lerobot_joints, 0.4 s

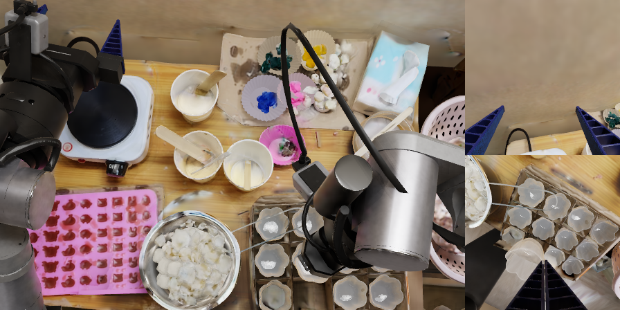R joints -67 -62 45 -129 -94 99 -44, 248 -152 160, -7 10 -99, 56 -82 -12, 4. L joints -23 12 12 -128 17 70 92, 539 219 268, 95 -15 -28, -16 -99 -1, 103. Camera 182 -14 946, 25 2 -97, 6 -100 0
{"right_j1.pos": -66.9, "right_j2.pos": -61.9, "right_j3.pos": 45.4, "right_j4.pos": -128.5, "right_j5.pos": -93.5, "right_j6.pos": 98.9, "right_j7.pos": -44.1, "right_grip.pos": 3, "left_j1.pos": -23.1, "left_j2.pos": 11.6, "left_j3.pos": 11.8, "left_j4.pos": -127.7, "left_j5.pos": 16.9, "left_j6.pos": 69.7, "left_j7.pos": 92.3, "left_grip.pos": 100}

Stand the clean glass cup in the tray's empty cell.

{"right_j1.pos": -68.8, "right_j2.pos": -65.2, "right_j3.pos": 53.1, "right_j4.pos": -135.5, "right_j5.pos": -92.5, "right_j6.pos": 94.5, "right_j7.pos": -47.0, "right_grip.pos": 0, "left_j1.pos": -23.1, "left_j2.pos": 11.6, "left_j3.pos": 11.8, "left_j4.pos": -127.7, "left_j5.pos": 16.9, "left_j6.pos": 69.7, "left_j7.pos": 92.3, "left_grip.pos": 100}
